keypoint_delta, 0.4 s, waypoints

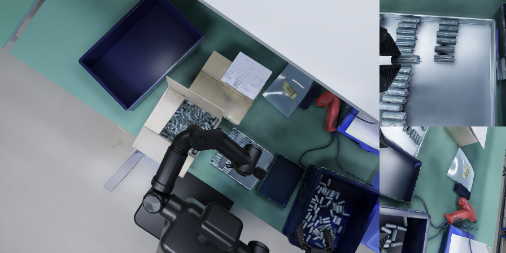R 574 1223 -396, 14 59 79, 98 0 -18, 108. L 284 1421 -99, 15 97 19, -49 23 -84, 13. Camera 1513, 0 100 5, 100 0 0

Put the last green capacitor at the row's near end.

L532554475517495516510495504
